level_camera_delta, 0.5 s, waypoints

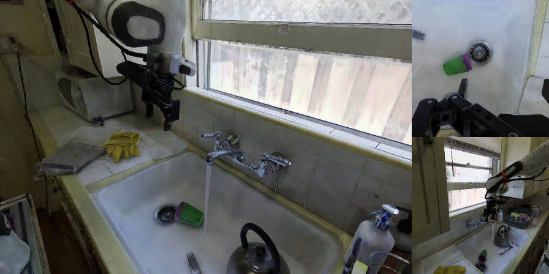R -145 275 608, -19 98 6, -70 -17 69, 89. Camera 547, 0 47 89, 100 -1 0

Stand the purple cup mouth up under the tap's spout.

R508571517503523498500
